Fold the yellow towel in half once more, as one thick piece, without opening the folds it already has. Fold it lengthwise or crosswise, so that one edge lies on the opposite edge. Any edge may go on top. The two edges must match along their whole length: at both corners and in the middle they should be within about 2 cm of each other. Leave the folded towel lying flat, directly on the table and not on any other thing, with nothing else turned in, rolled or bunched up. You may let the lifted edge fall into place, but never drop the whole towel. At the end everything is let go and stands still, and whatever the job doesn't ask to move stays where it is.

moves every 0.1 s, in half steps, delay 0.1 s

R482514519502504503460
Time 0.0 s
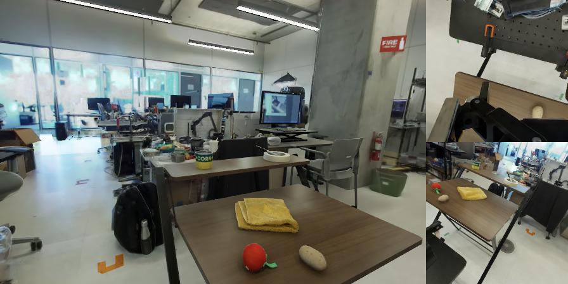C511 R612494306524597510423525442089e664405204

R463530539505508504460
R448542556507512507460
R459538547503510505469
R456538553503512505480
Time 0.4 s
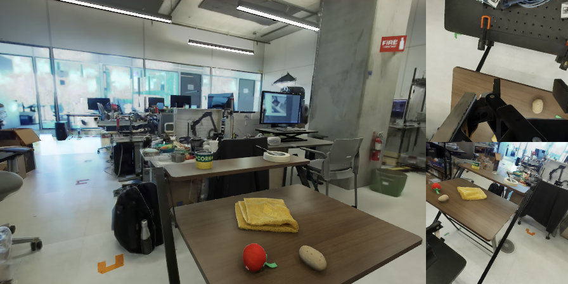C511 R608498310521597512421524444060e662403208

R452536561505514504490
R442538572508516504500
R457528558505512504500
R454532562505512504500
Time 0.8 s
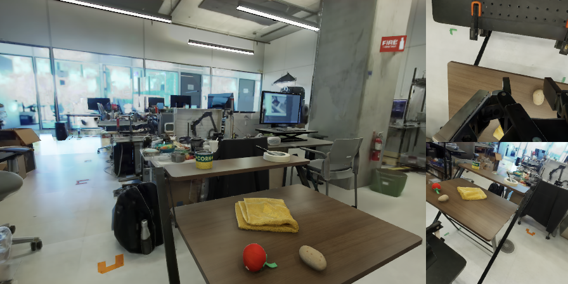C511 R601504317518597513417522449045e656398217

R453534567507512503500
R444540575509514503500
R459532561507510503500
R456536563507510503500
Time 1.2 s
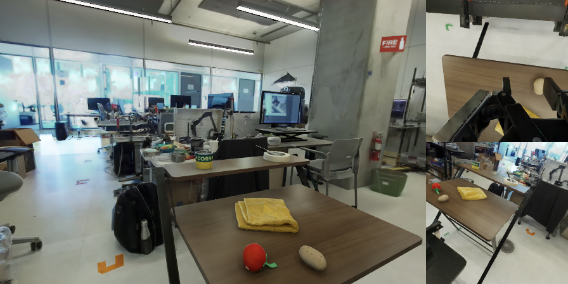C511 R594510325516598515413521455045e649395228

R452538568508512504500
R444542575509514506500
R455532559505512504500
R454536562505512504500
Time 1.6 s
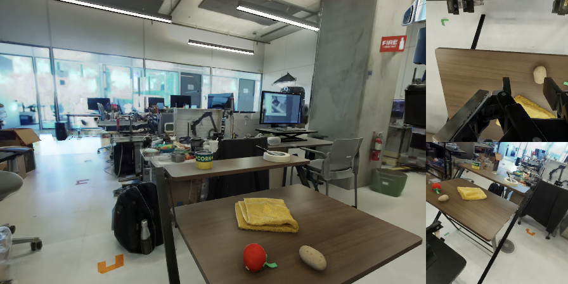C511 R587516332514598517410520460045e643395238

R449538568508512504500
R442544575509512506500
R455536559506510506500
R452540561506510506500
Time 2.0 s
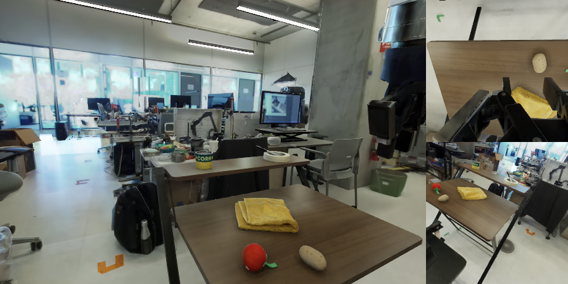C511 R581521339512597519408518465045e639395250

R448542566507512507500
R441546573508514509500
R452538558506510506500
R452542561506512506500
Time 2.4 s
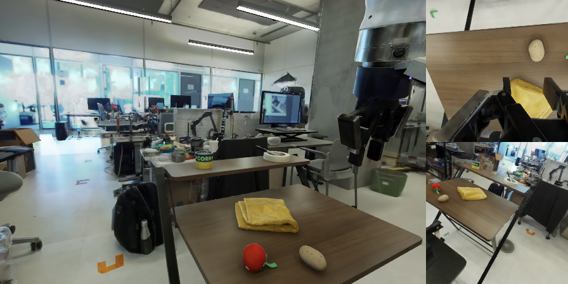C511 R575526345511597522406517470045e635398259

R448542566507512507500
R441548573508514509500
R453538560507510507500
R453542563507510507500
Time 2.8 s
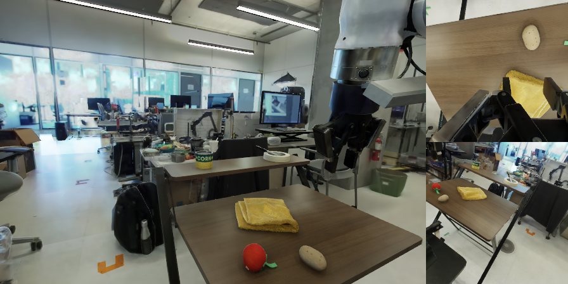C511 R568532352509597524404515476045e632401270

R449546565507512507500
R442550572508514509500
R452540558506510506500
R452544561506510506500
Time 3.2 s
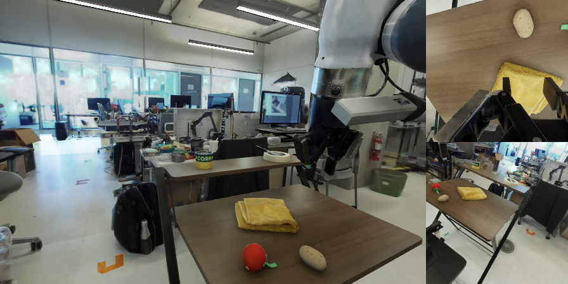C511 R562538360507596526402512481045e628407279

R448546566509510506500
R441552573510512508500
R452542558509510506500
R452546561509510506500
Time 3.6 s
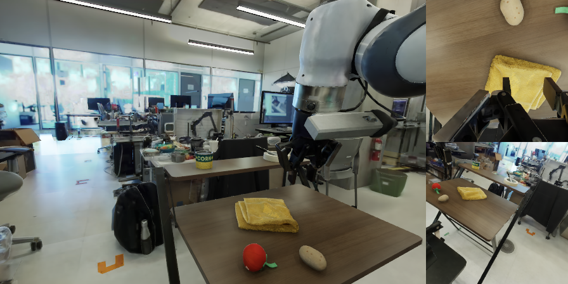C511 R555545367505596528401509487045e623414287

R448548566510510508500
R443552574510512508500
R455542559509510506500
R452546561509510506500
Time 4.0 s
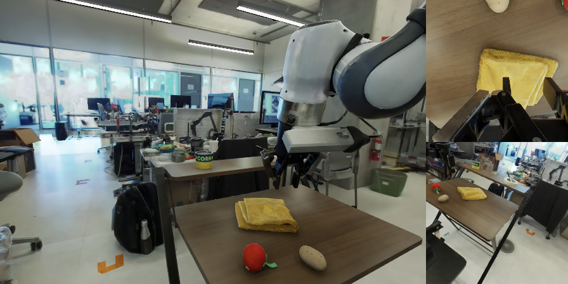C511 R549551373504595530401506492045e618420292

R448550566512510507500
R443554574512512507500
R453544560511510505500
R452548561509508506500
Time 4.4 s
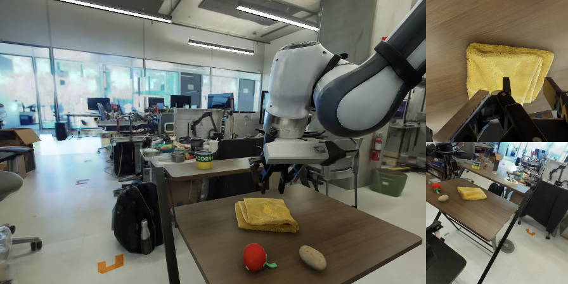C511 R543557380503595533400504498045e613428297

R448552566511508505500
R447554572511508505500
R454546562509506503500
R460544555507504503500
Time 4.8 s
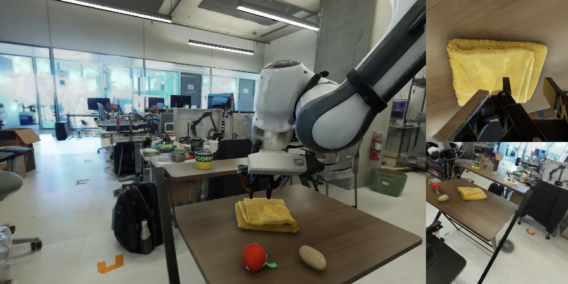C511 R537564386502594535400501501045e608437300

R464538550506504501500
R469532547
R473528542
R478524536
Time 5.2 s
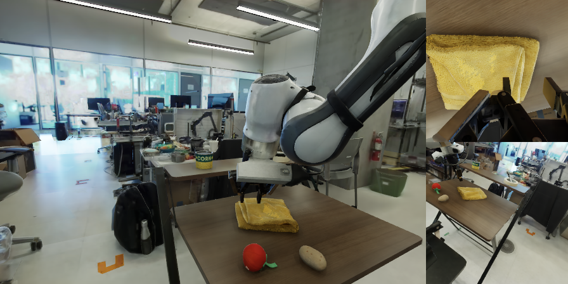C511 R532570392500593536400499503045e605446303

R483520528
R485516524
R487514523
R488514522
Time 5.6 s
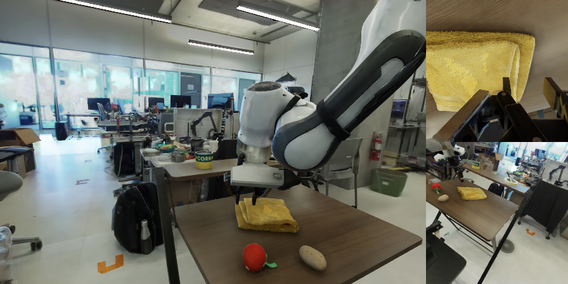C511 R529573395500593537400499503045e603451304

R487514521
R491512516
R493510512
R497506509
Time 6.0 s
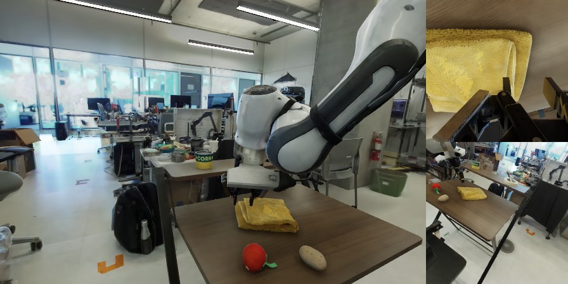C511 R528574397500593538400499504045e603454305

R500502507
R502502506
R501502504
R501502504
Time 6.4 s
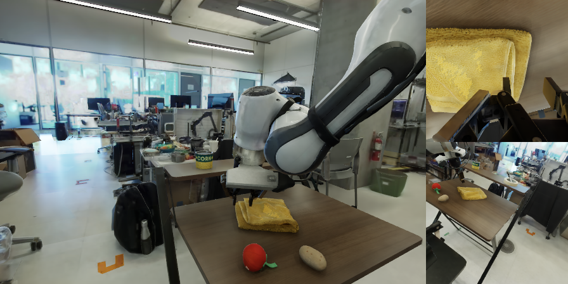C511 R528574397501593537400499504045e602455305

hold
hold
hold
hold
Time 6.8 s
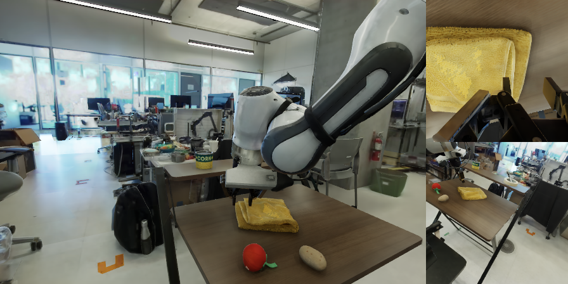C511 R528575397501593537400500503045e602456305

hold
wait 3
R499512513
R499524527500504500500
R498540537500506500500
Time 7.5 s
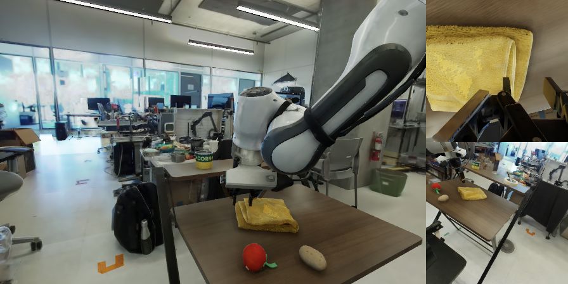C511 R528575398502593537400501504045e602457305

R496552544501506502500
R494558538501506502500
R492558532501506502500
R492550524
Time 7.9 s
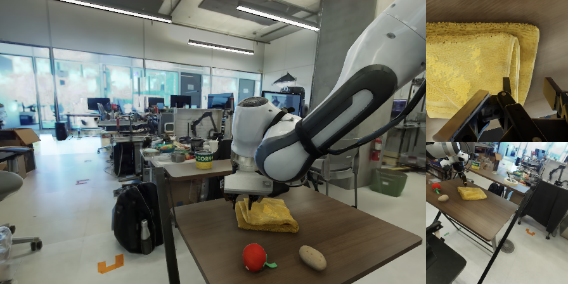C511 R529582403503593537400501507045e601465306

R493540519
R493530514
R495526511
R499522506
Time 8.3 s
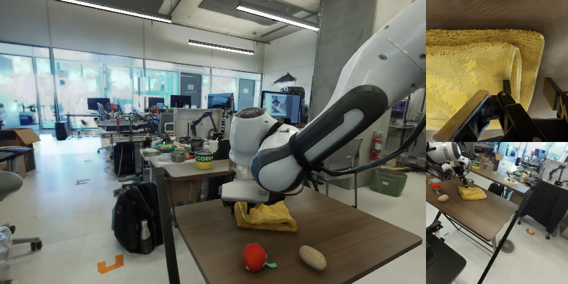C511 R528587405503593537400500508045e600473307

R501526504
R501532502
R503536501
R503538498
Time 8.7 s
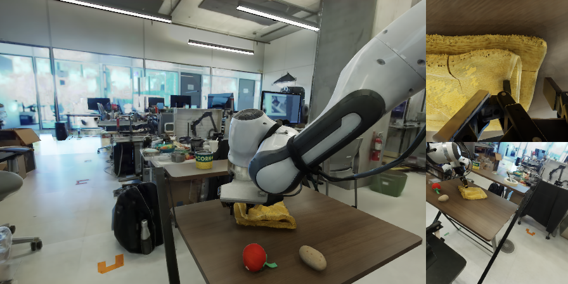C511 R527587406503593538400500508045e600475306

R505536497
R506536494
R506536494498502501460
R507536493498502501460
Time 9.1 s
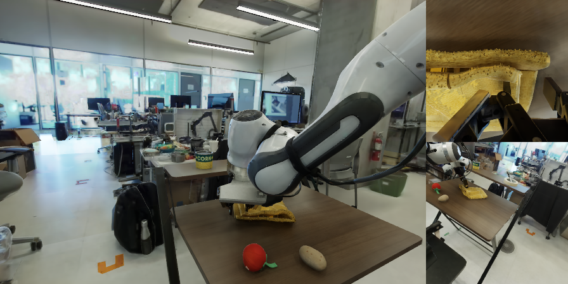C511 R527587406504592538400501508042e599476306

R506536491497502502460
R504538488497502502469
R508542487496502501480
R515542490496502501490
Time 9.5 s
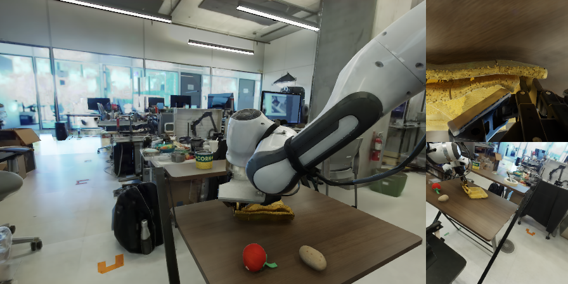C511 R526587407503592539400500508009e599476306

R515540490496502501492
R515540490496502501492
R515540490496502501492
R515540490
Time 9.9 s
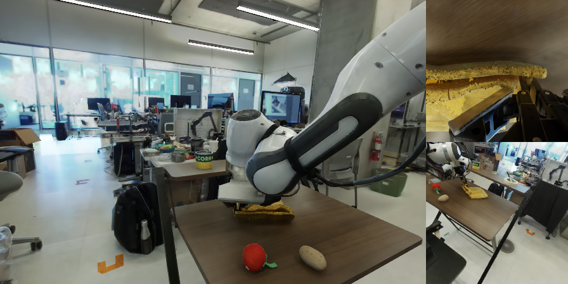C511 R526587407503592539400500508008e599476306

R515540490
R515540490
R515540490
R515540490
R515540490
R515540490
R515540490
R515540490
R515540490
R515540490
R515540490
R512516492
R508494494
R510478493
R512464492497502502492
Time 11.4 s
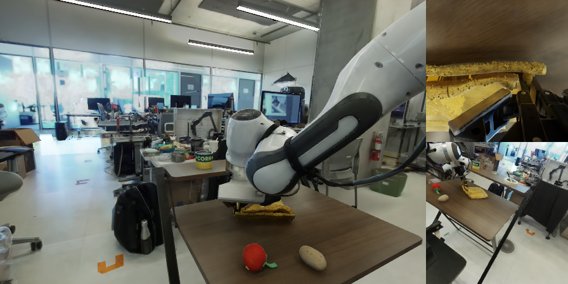C511 R526587407503592539400500508008e599476306

R522444490498502511492
R532430486497502521492
R551420483498502530492
R568414476498502533492
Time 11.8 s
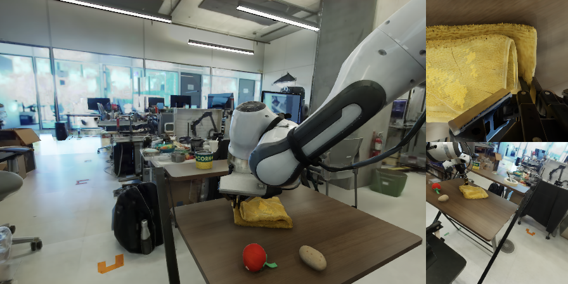C511 R526579409496591540401493507008e602468307

R585418465497504535492
R592422453496502537492
R597434443494502535492
R599444439494500535492
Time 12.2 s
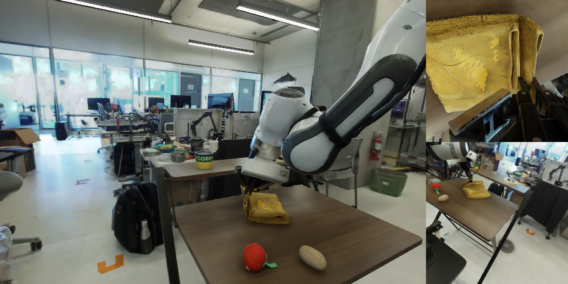C511 R538570411482589542403476508008e612454310

R574458438496500527492
R573470440498498526492
R574478441498496526492
R563482446497496524492
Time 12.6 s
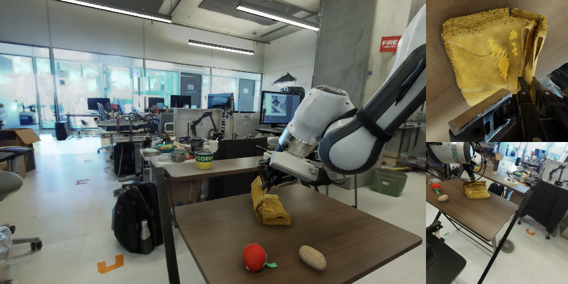C511 R550567408471586542407464510008e622445312

R572490452498494526492
R574496456500494529492
R559494458501494526492
R550502460501494526492
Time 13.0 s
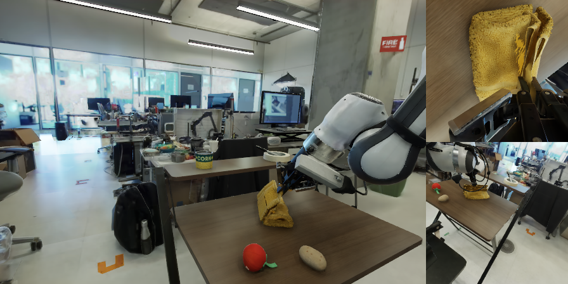C511 R561568406464583542411456510008e631444314

R536504464501494526492
R524506467502494525492
R514504471501496523492
R507502474503496522492
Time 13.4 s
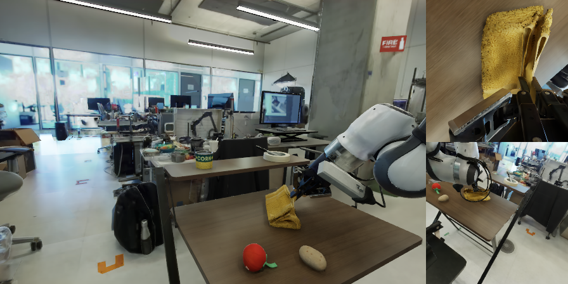C511 R571572404456579542415448509008e641447317

R501498476503496522492
R497496478502494521492
R497494478502494521492
R498492482503496519492
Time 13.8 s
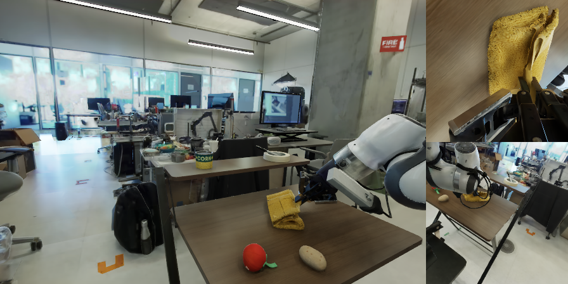C511 R573575402452577542418443509008e646451318

R498490487503496519492
R496490486504496517492
R489486488503496515492
R487482492504496514492e533512502
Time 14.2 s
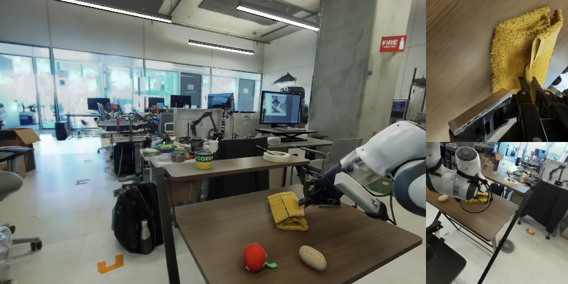C511 R576577402449575542420440509008e650454319

R483478492503496512492
R481476493503496512492
R483476492502498511492
R484478494504498509492
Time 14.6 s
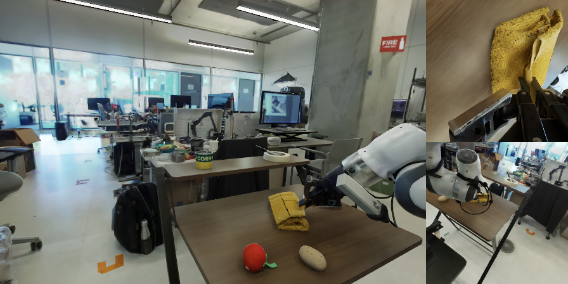C511 R575576402447573542422438508008e653455320

R487482492503498508492
R492488491
R498494489
R502498492
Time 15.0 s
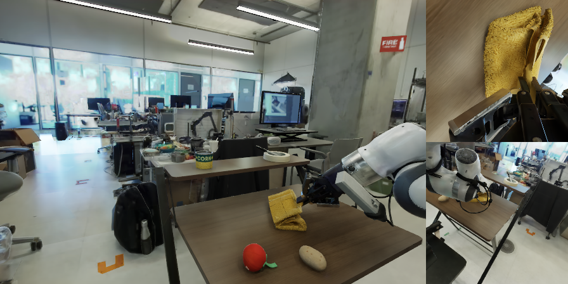C511 R573574401444571543424436507008e654456320

R503500493
R499500496
hold
hold
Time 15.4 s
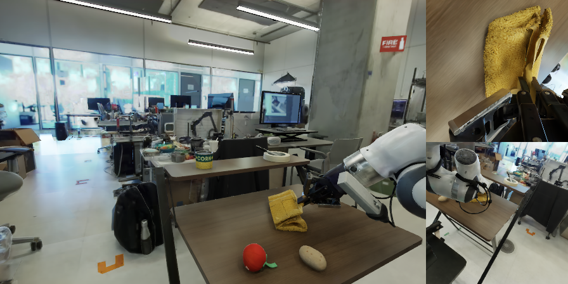C511 R574574401444571543424435507008e654456320

hold
hold
hold
R501498502499500498536
R501498502499500498536
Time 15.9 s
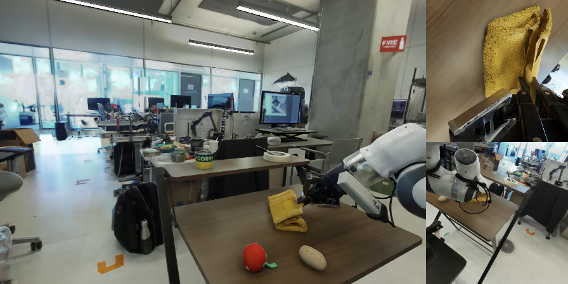C511 R573574400444571543424435507010e654456320

R501498502499500498535
R503500501499500498525
R503500501499500498515
R503500501499500498505
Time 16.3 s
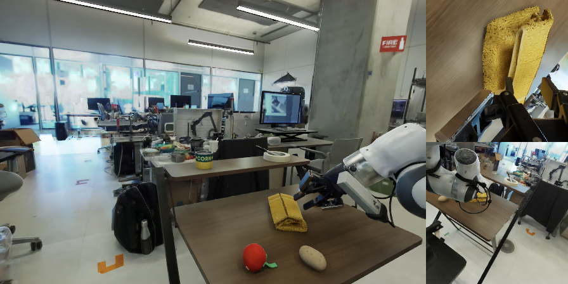C511 R573574400444571543424435507046e654456320

hold
hold
hold
hold
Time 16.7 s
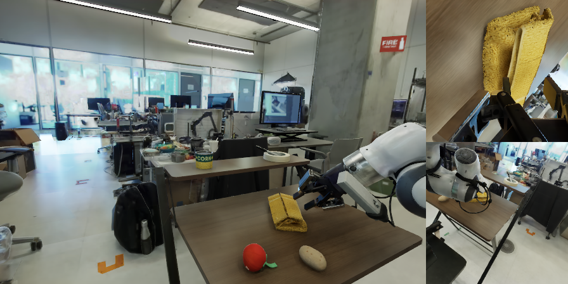C511 R573574401444571543424436506045e654455319

hold
hold
hold
R517470486500500500513
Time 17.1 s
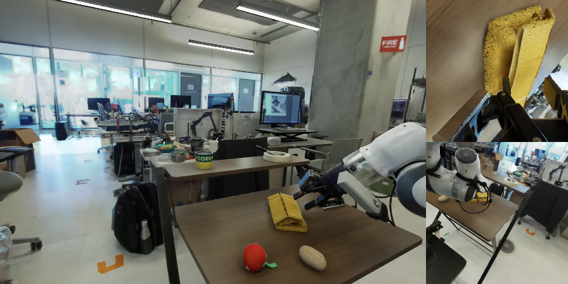C511 R574574401444571542423436507045e655455319

R533438473500500500513
R546408465500500500540
R552386458500502500532
R548378456500502500531
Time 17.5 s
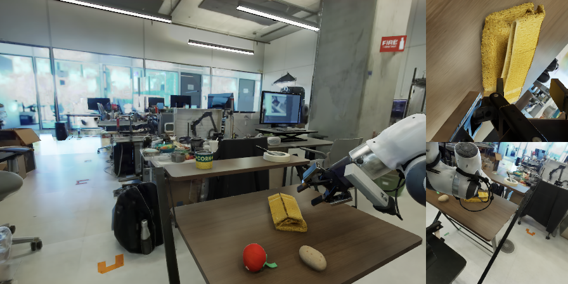C511 R577567399444571543424436506064e658449317

R543376452497500499521e564392433
R528414460496500498511e549424448
R520450472
R508482480
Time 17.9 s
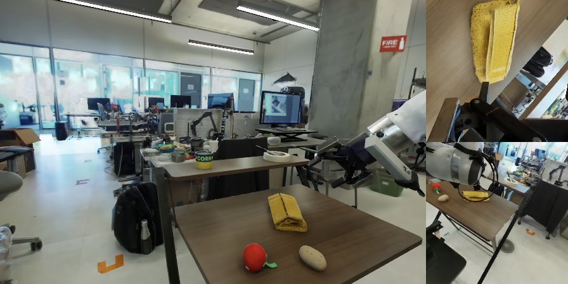C511 R584549395444571543424436507090e666436310

R498496487
R494500494
hold
R499496503
